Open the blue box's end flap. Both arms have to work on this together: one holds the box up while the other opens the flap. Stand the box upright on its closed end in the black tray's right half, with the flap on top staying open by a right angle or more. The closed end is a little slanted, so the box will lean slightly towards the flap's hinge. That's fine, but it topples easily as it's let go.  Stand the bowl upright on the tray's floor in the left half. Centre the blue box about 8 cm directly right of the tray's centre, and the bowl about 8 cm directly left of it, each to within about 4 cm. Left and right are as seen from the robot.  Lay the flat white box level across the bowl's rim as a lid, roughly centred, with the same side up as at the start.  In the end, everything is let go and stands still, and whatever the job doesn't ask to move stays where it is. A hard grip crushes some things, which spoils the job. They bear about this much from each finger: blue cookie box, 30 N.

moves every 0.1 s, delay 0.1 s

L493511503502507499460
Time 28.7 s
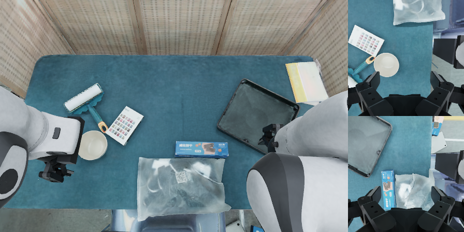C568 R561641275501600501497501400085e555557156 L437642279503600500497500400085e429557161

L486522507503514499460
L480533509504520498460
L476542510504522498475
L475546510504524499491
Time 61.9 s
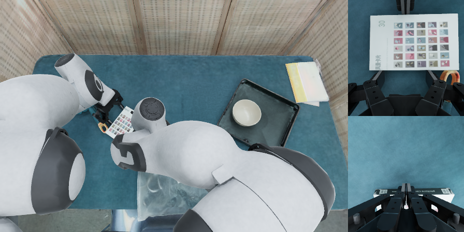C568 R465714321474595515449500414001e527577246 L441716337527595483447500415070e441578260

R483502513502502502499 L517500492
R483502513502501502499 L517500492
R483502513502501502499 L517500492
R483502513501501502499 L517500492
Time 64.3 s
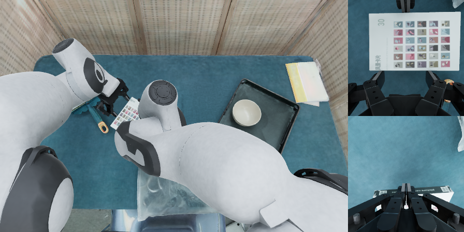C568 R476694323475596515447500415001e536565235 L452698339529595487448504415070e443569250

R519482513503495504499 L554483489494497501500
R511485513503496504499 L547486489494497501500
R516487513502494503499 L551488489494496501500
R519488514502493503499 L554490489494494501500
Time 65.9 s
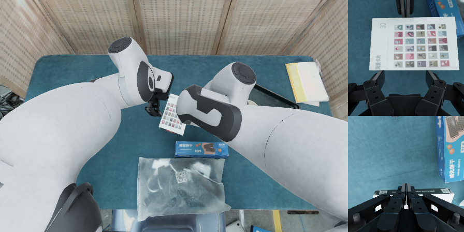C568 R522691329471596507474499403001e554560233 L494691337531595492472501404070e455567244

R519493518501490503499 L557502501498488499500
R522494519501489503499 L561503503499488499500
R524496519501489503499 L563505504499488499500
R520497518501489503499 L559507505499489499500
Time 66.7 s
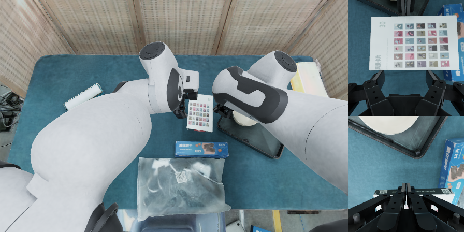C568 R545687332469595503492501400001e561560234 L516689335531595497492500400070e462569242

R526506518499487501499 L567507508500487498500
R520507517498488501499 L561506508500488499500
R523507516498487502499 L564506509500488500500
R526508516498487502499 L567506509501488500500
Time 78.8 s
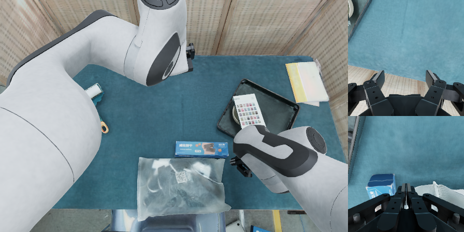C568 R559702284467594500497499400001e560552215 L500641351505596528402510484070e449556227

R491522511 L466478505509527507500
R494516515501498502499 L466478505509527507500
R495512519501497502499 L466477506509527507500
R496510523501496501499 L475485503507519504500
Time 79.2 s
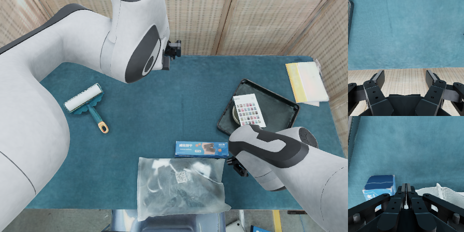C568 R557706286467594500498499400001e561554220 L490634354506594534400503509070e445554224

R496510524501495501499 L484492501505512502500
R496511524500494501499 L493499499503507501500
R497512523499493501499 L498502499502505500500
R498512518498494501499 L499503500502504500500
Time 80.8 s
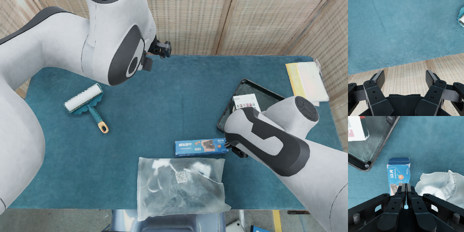C568 R551690298471596499509501400001e558552213 L485631354508592538403499523070e441553220

R483493509498498499499
R485493509
R484493509499499499499
R485494508
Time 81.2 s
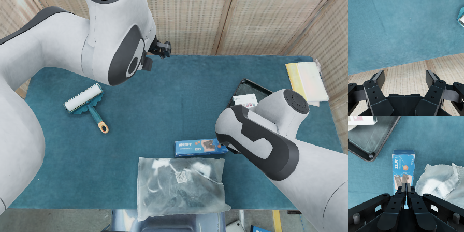C568 R546688301472596498511501401001e557551213 L485631354508592538403499523070e441553220

R486495506499499499499
R487495505
R488495505
R488495505499499499499
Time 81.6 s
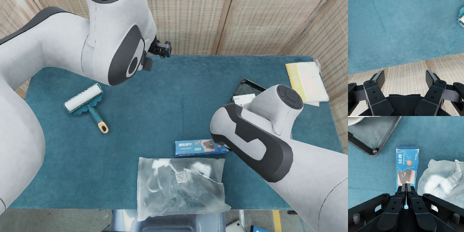C568 R543686302474596498512501401001e556551212 L485631354508592538403499523070e441553220

R490496504
R492497503
R494499502
R495499501
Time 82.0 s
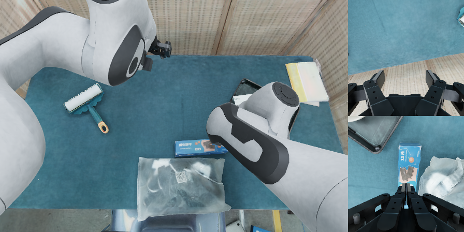C568 R542685303475597498512501401001e556551212 L485631354508592538403499523070e441553220

R495500501
R495500501
R496500501
R498500501
hold
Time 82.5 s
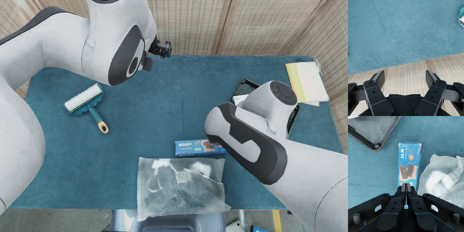C568 R540685303475597497512501401001e555551212 L485631354508592538403499523070e441553220

R501502501
R501502501
R501502501
R500502501
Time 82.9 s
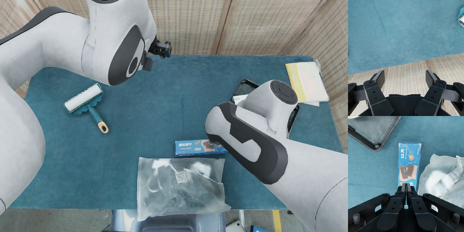C568 R541684303475597497512500401001e556551212 L485631354508592538403499523070e441553220

R499502501
R499502501
R499502501
R500502501
R500502501
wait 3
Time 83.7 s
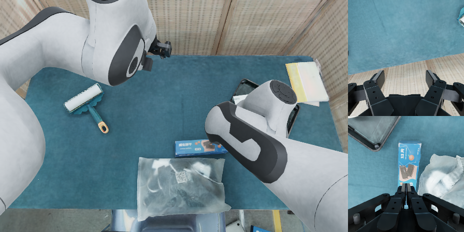C568 R540685303474597497512500401001e556551213 L485631354508592538403499523070e441553220

hold
hold
hold
R508506500500501502540
R515512501500502503540
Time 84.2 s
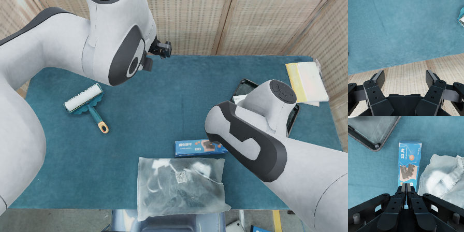C568 R541685304474597497512500401002e556552213 L485631354508592538403499523070e441553220

R522518501500503505540
R524522502500503506540
R523524503500503507540
R519523504501503506532
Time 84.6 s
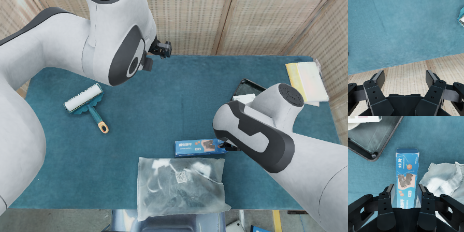C568 R547689303472596496510498401047e558553216 L485631354508592538403499523070e441553220

R512516505502503505519
R507514505502502505506
R503512505502502504500
R503512505502502504500
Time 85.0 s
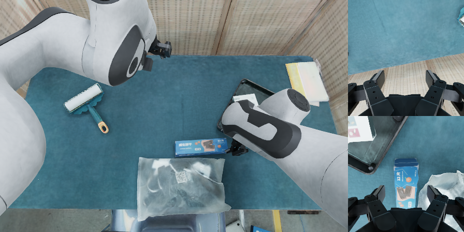C568 R551695303469595495508498400072e560554222 L485631354508592538403499523070e441553220

R502508504502502504500
R501508504502501503500
R499507504503501503500
R498508504503501503500
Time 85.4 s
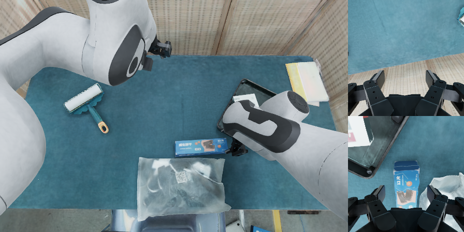C568 R552698303468595495507497400072e561556225 L485631354508592538403499523070e441553220

R497509503503501503500
R496510503502501502500
R496507503502501502500
R495504503502501502500
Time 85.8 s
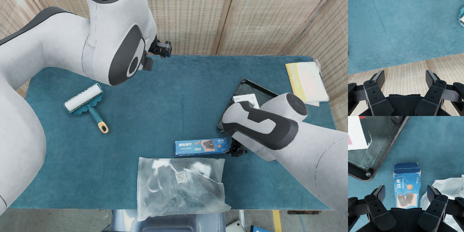C568 R552701303468594496507498400072e562556226 L485631354508592538403499523070e441553221

R495501503503501502500
R496500504503501502500
R496499503503500502500
R496499503502500502500
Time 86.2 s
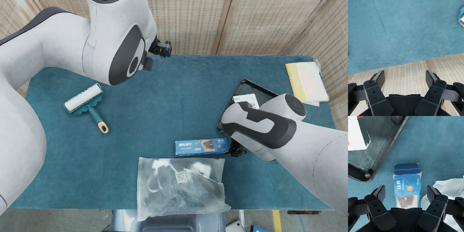C568 R552702303467594496506498400072e562557227 L485631354508592538403499523070e441553221

R497500502
hold
hold
hold
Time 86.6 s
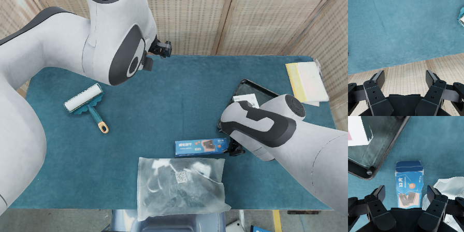C568 R551701304466594497506499400072e562557227 L485631354508592538403499523070e441553221

R502500499
hold
hold
hold
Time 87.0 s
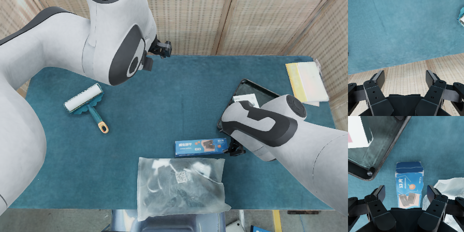C568 R551702304466594497506500400072e562557227 L485631354508592538403499523070e441553221

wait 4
R498505499
R496509499
R495514499
R494517500
R495517500
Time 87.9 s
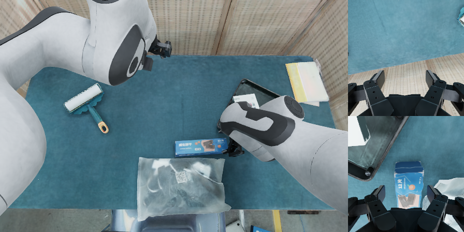C568 R550704304466594497506499400072e562558229 L485631354508592538403499523070e441553221

R495515501
R495513501
R496511502
R496510503
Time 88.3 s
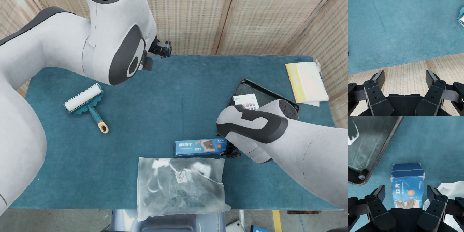C568 R549708303466594497506499400072e563559232 L485631354508592538403499523070e441553221

R496509503
R496508504
R497505504
R497503505
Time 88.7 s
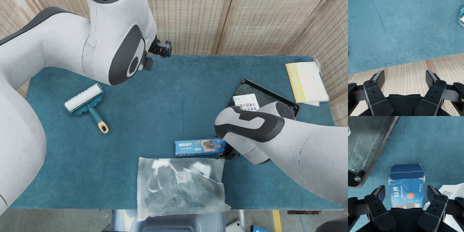C568 R548710303466594497506499400072e563561234 L485631354508592538403499523070e441553221

R498501505
R498501505
R498501505
R498501504
R498501504
R498501503
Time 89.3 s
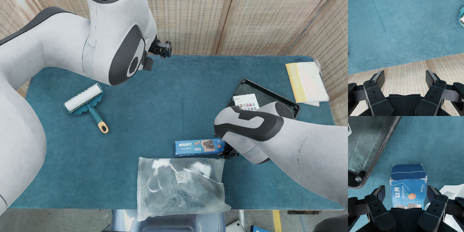C568 R548711303466594497506499400072e563561234 L485631354508592538403499523070e441553221

hold
hold
hold
R502500499
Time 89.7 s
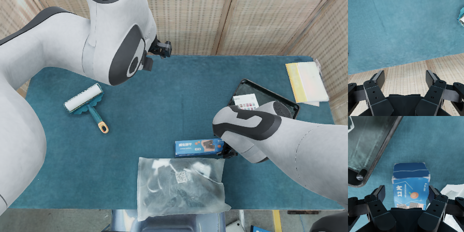C568 R547711304466594497507500400072e563561235 L485631354508592538403499523070e441553221

R502499499
R502499499
hold
hold
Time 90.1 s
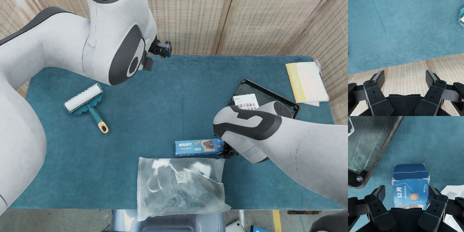C568 R548711304466594497506499400072e563561235 L485631354508592538403499523070e441553221

hold
hold
R500499499500500500474
R500499499500500500474
R500499499500500500476
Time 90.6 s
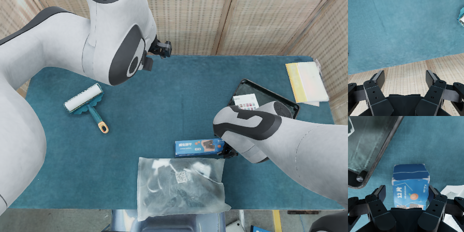C568 R548711304466594497506499400062e563561235 L485631354508592538403499523070e441553221

R500499499500500500492
hold
hold
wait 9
R500485499501500497500 L500500500500500500460
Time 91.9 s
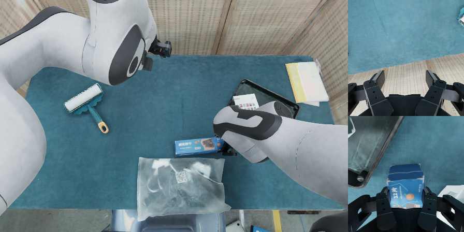C568 R548711304466594497506500400047e563561235 L485631354508592538403499523070e441553221

R500470499501499494500 L500500500500500500460
R500456499501499491500 L500500500500500500460
R500444500502497488500 L500500500500500500460
R500438500503496487500 L500500500500500500464
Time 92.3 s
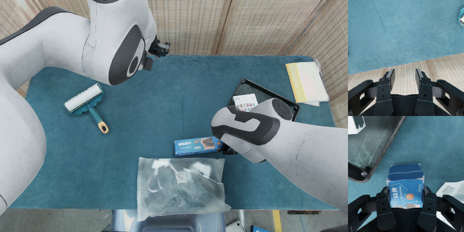C568 R547706305470595497508500400047e561559231 L485631354508592538403499523031e441553221

R501445498503496488500 L500500500500500500473
R501447498504493486500 L500500500500500500488
R502449499505490483500
R503462499504492486500
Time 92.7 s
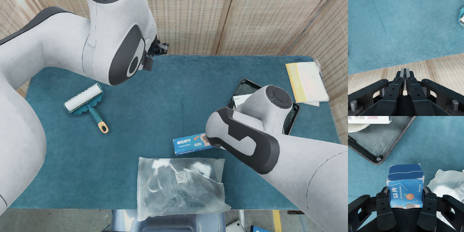C568 R546691306482598499516502401047e557553218 L485631354508592538403499523001e441553221

R501460501505491485500
R501458501506488484500
R500452503507486481500
R498446504508485480500
